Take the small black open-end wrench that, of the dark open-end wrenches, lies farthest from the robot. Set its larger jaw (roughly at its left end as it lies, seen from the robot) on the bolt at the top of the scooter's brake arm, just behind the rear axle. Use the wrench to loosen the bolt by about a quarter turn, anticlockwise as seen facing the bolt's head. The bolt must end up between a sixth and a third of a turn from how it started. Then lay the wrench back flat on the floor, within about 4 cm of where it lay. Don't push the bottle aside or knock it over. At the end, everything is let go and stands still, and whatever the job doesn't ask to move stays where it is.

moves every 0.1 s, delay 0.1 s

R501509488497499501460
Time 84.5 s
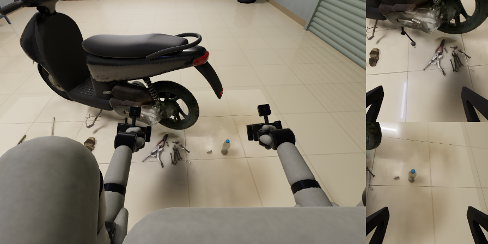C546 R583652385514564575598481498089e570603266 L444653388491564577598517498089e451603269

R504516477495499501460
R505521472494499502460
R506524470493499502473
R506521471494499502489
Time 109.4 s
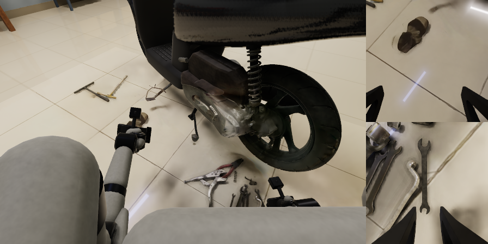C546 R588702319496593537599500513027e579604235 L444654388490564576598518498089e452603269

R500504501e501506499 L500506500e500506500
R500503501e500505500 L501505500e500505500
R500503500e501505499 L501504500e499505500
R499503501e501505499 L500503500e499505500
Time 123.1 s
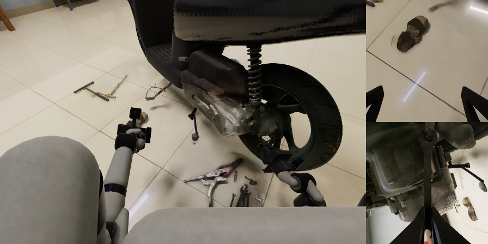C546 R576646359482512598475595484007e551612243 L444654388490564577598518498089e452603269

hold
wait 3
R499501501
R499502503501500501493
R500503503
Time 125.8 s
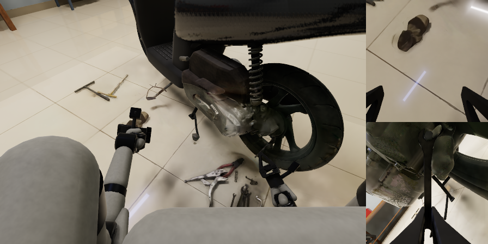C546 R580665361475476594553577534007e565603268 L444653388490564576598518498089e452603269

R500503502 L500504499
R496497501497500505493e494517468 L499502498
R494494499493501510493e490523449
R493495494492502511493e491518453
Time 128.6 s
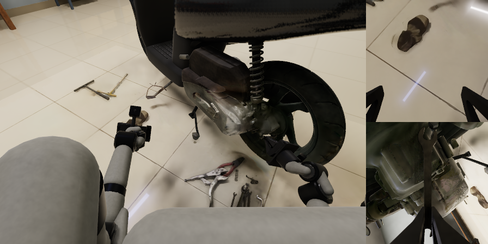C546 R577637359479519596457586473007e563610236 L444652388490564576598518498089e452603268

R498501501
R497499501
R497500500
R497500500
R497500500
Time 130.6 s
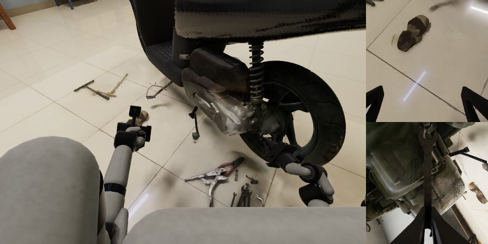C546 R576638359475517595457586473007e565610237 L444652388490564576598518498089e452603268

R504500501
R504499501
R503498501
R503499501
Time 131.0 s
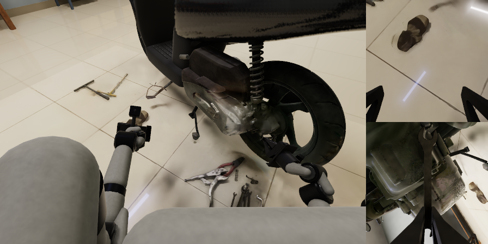C546 R576638359475517595457586473007e565610237 L444652388490564576598518498089e452603268

R502499500
hold
hold
hold
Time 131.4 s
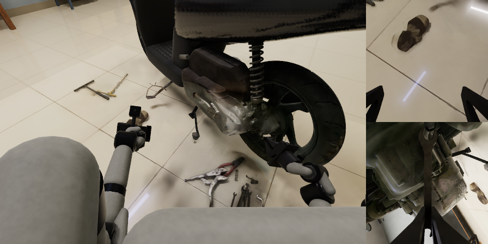C546 R577638360475517595457586473007e565610238 L444652388490564576598518498089e452603268

hold
R502502501
R504504501500501500493
R505504502
R504504502
R502504502
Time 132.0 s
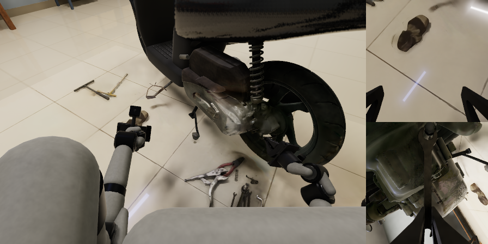C546 R578638360476517596456586474007e566609238 L444652388490564576598518498089e452603268

R501503501
hold
hold
R500502501
R501503502
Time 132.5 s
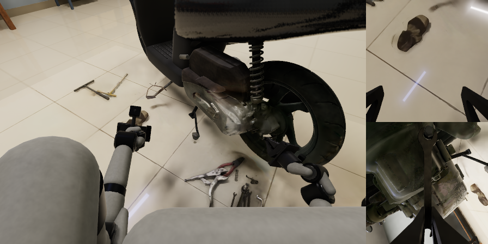C546 R578639360476517596456586474007e566609239 L444652388490564576598518498089e452603268

R501503502
R501503502
R499505501502500496493
R498507500504500492493
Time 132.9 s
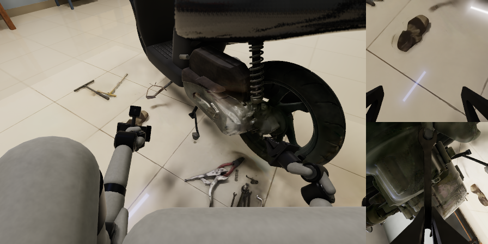C546 R578640361475516596458587475007e567609239 L444652388490564576598518498089e452603268

R498510498507500489493
R498512497508500487493
R498513498509501486493e495502498
R499513498509501486493e495502499
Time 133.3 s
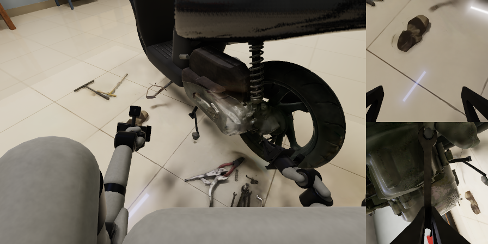C546 R577644360477510597476596484007e567609238 L444652388490564576598518498089e452603268

R500512499509501487493
R501512499509501486493
R501513500509502486493
R502513500509501486493
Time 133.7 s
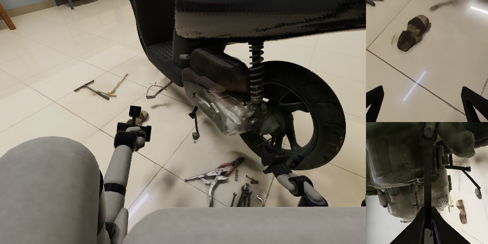C546 R576649359479501598495600498007e567609238 L444652388490564576598518498089e452603268

R502513501509501486493
R503513501509501485493
R504513502509501485493
R504512502509500485493
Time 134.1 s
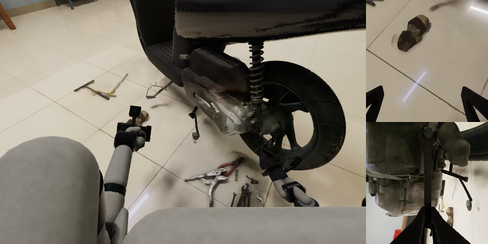C546 R576654359478493597515598511007e568609240 L444652388490564576598518498089e452603268

R505512503509501486493
R505512503509501486493
R505509503507501489493
R505506503505501492493
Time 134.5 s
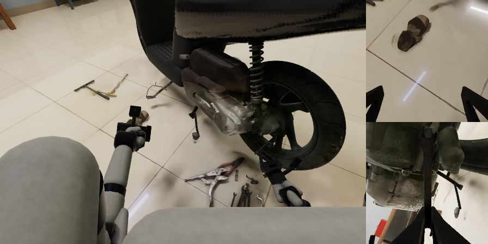C546 R577658360475486596534592522007e569608245 L444652388490564576598518498089e452603268

R503503502502501496493
R502501502
R500496501497502504493
R498493499494502510493
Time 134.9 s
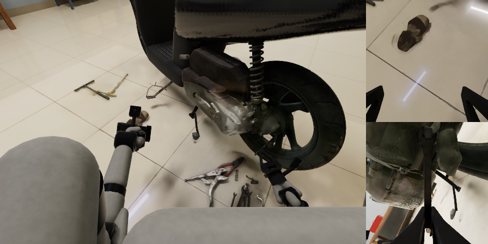C546 R577658360476486596534591522007e569608246 L444652388490564576598518498089e452603268

R497492498493501511493
R497493496493501510493
R496495496495501507493
R495497496497500504493
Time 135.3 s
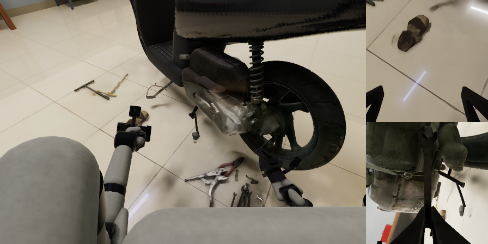C546 R576655360478491597521597513007e568609241 L444652388490564576598518498089e452603268

R496499496498500503493
R497497497497501504493
R497496497496501505493
R498498498498501504493
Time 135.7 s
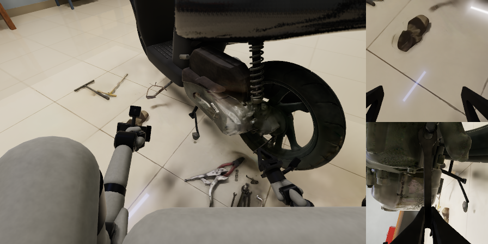C546 R574653358478494597516598510007e567609239 L444652388490564576598518498089e452603268

hold
R501502499
R500502499
R500502499
R501502499
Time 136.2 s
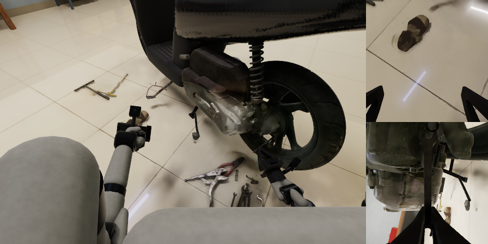C546 R574653358479494597514598510007e567609238 L444652388490564576598518498089e452603268

hold
hold
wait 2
R495502493
R490503485
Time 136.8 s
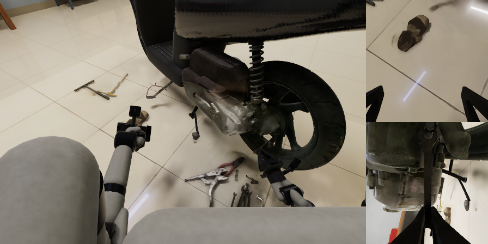C546 R574653357479493598514598510007e567609236 L444652388490564576598518498089e452603268

R491510477497497495493
R495516472494495491493
R500517474492493487493
R505517477491492484493
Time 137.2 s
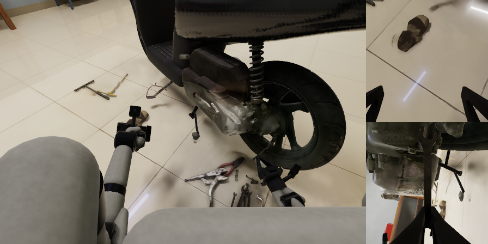C546 R571657348474501597522597504007e568608229 L444652388490564576598518498089e452603268

R508516480491491483493
R507517481491490483493
R507519481490490483493
R508519482490490483493
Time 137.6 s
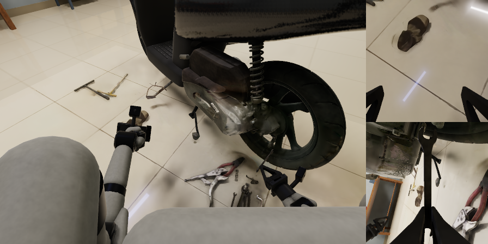C546 R574663341465521592544590496007e575605224 L444652388490564576598518498089e452603268

R510518483491491484493
R511518483491491483493
R510519484490491483493
R510520485490490484493
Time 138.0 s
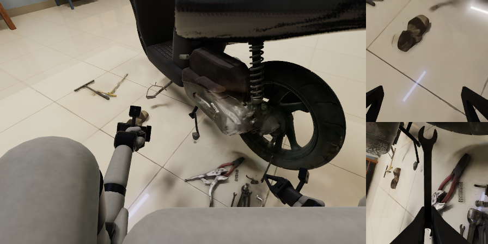C546 R577668335462538584561579491007e581602223 L444652388490564576598518498089e452603268

R511520486491490484493
R511521486491491483493
R509521487491491483493
R507521488491490484493
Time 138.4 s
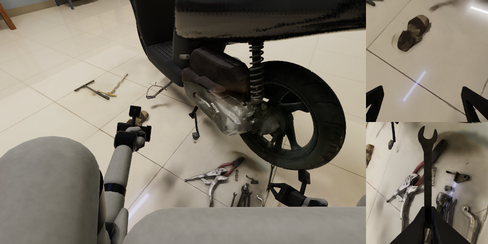C546 R583678328465560572580560490007e587598224 L444652388490564576598518498089e452603268

R508520490491490484493
R510521492491490484493
R511523491490491484493
R511524491490491483493
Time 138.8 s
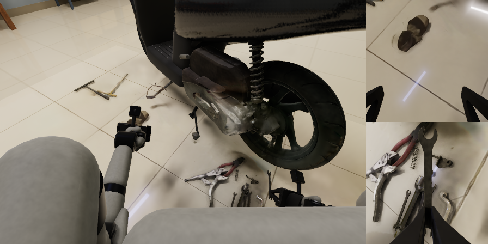C546 R585685324470575559591540494007e591596228 L444652388490564576598518498089e452603268

R510523493491491483493
R510523494491491483493
R510523496491491484493
R509523498491491484493
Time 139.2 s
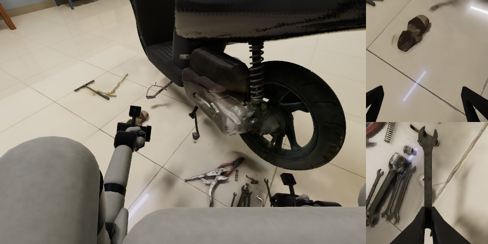C546 R588695320482588544598519503007e592596235 L444652388490564576598518498089e452603268

R507522500492492484493
R503520501493493487493
R502515501495495491493
R502512502498498496493
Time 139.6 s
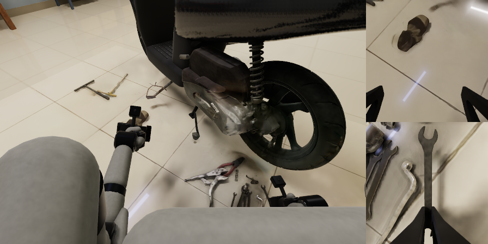C546 R589703319494594534599502511007e590597243 L444652388490564576598518498089e452603268

R502511502
R501512500
R498510501
R498507502
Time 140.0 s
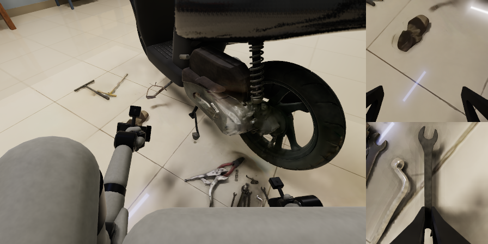C546 R590707319496594533600500510007e588599246 L444652388490564576598518498089e452603268

R498506502
R498508500
R498507500
R498506500
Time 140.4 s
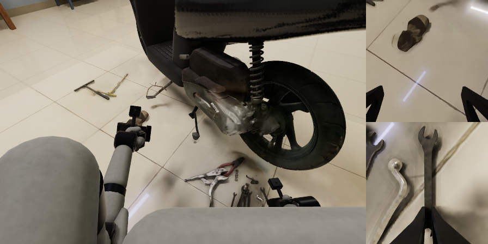C546 R590709319496594533600500510007e587599247 L444652388490564576598518498089e452603268

R499505502
R499503501
R498502501
R498502500
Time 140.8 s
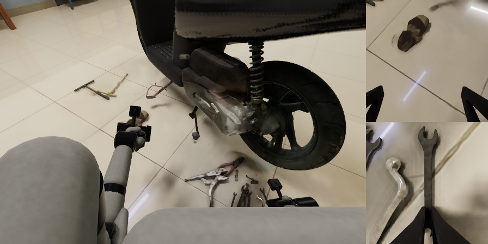C546 R590710319496594533600500510007e586600248 L444652388490564576598518498089e452603268

R498501501
R498502500
hold
R500501500500499500520
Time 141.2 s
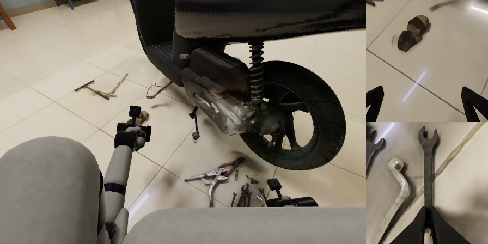C546 R590710320496594533599500511007e586600248 L444652388490564576598518498089e452603268

R499501500500499500520
R500501500500499500515
R501501500
hold
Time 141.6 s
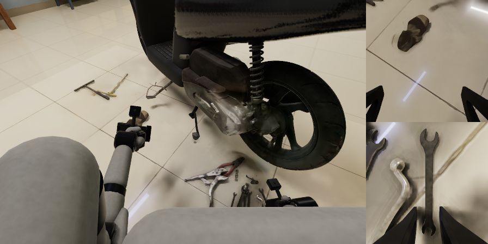C546 R589710320495594533599501512025e587599248 L444652388490564576598518498089e452603268

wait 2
R500492500
R500484500
R501471500
R503466496
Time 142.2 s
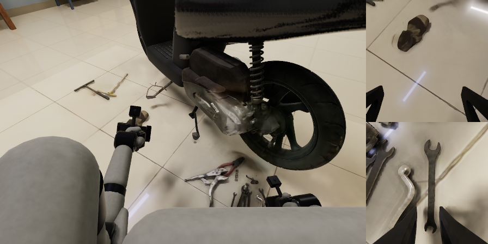C546 R588703321494594534599502513025e590597245 L444652388490564576598518498089e452603268

R506462495
R506459496
R505477495e508495486
R503495495e499502492
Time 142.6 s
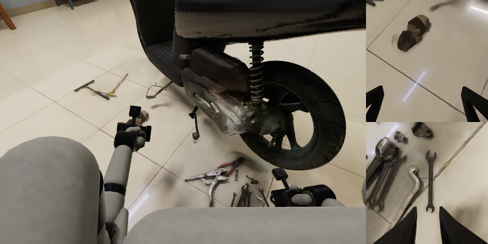C546 R589688322495594535599501513025e596593239 L444652388490564576598518498089e452603268

R501505493
R498503496
R499501498
R500502498
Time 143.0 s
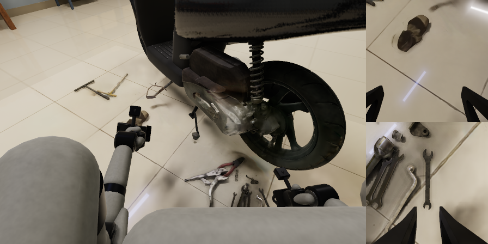C546 R590689320495594533599501512025e596593238 L444652388490564576598518498089e452603268

R500502498
hold
hold
hold
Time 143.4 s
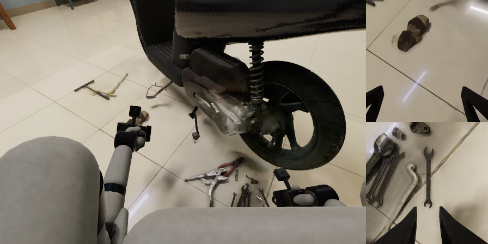C546 R590689319495594533599501512025e596593238 L444652388490564576598518498089e452603268

hold
hold
hold
hold
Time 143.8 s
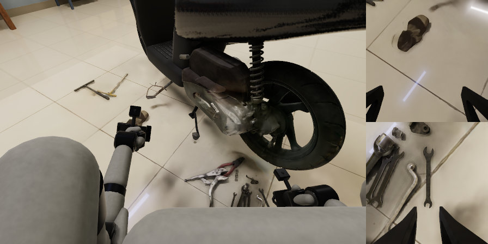C546 R590689320495594533599501512025e596593238 L444652388490564576598518498089e452603268

hold
hold
hold
hold
